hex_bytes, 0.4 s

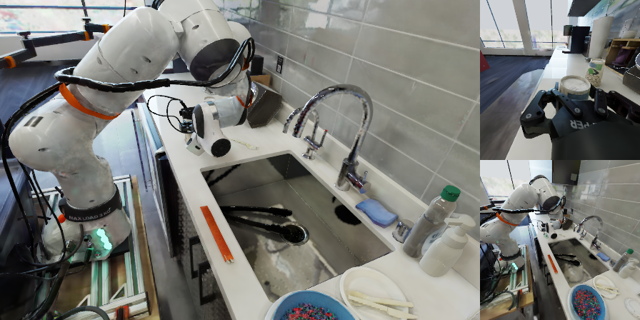R -174 541 1062, -40 19 90, 91 0 41, 70. Camera 806, 3 57 82, 100 -5 0

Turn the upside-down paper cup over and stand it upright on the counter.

75E7FE82280080080035F
